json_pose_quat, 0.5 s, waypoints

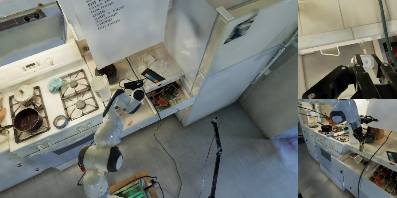R 626 -464 126, 48 -10 -87, -18 -98 1, 22. Camera -61 -250 1436, 42 -20 -89, -43 -90 0
{"arm": {"position": [0.626, -0.464, 0.126], "rotation": [0.028, 0.964, -0.084, 0.252], "gripper": 0.022}}

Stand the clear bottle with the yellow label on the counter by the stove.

{"arm": {"position": [0.767, -0.418, 0.135], "rotation": [0.018, 0.970, -0.063, 0.233], "gripper": 0.000}}
